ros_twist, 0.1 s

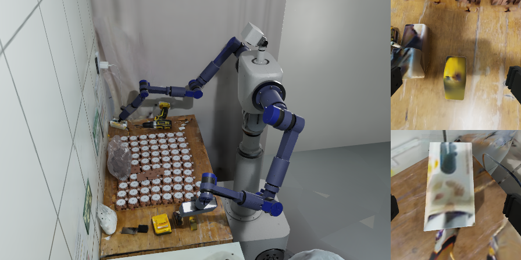R 772 -342 76, 55 -32 -77, -51 -86 -1, 78. L 402 539 95, 12 -52 -85, -98 -17 -4, 81. Camera 515 1619 1291, -9 -82 -56, -99 11 0

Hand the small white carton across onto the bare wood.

right_twist: {linear: {x: 0.044, y: -0.013, z: -0.034}, angular: {x: 0.00, y: 0.00, z: 0.00}}
right_gripper: {position: 0.075}
left_twist: {linear: {x: 0.000, y: 0.000, z: 0.000}, angular: {x: 0.00, y: 0.00, z: 0.00}}
left_gripper: {position: 0.082}
